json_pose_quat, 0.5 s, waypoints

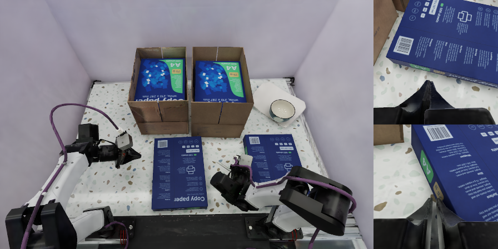R 235 -236 32, 87 -43 -22, -38 -90 22, 9. L 238 197 127, 28 -86 -44, -95 -31 1, 0. Camera -80 -1 851, 54 1 -84, 0 -100 -2
{"right": {"position": [0.235, -0.236, 0.032], "rotation": [0.209, 0.777, -0.090, 0.586], "gripper": 0.009}, "left": {"position": [0.238, 0.197, 0.127], "rotation": [0.314, 0.687, -0.496, 0.428], "gripper": 0.000}}

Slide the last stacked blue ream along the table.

{"right": {"position": [0.240, -0.224, 0.032], "rotation": [0.194, 0.781, -0.092, 0.587], "gripper": 0.010}, "left": {"position": [0.239, 0.197, 0.128], "rotation": [0.314, 0.687, -0.497, 0.428]}}
